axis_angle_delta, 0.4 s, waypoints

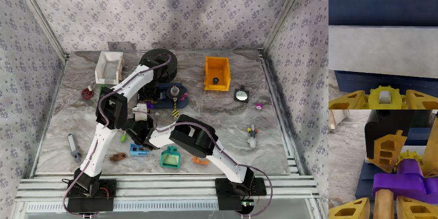R 351 108 35, 95 4 -30, 4 -100 1, 22. L 402 84 39, -2 16 -99, 0 -99 -16, 32. Camera -161 -6 947, 49 1 -87, -1 -100 -1

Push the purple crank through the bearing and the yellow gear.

right position: 0.3 -0.2 0.1; rotation: 0.24 -0.80 -0.55 0.7; gripper: 3.2
left position: 0.2 -0.1 0.1; rotation: -0.96 -0.18 0.23 0.9; gripper: 5.7
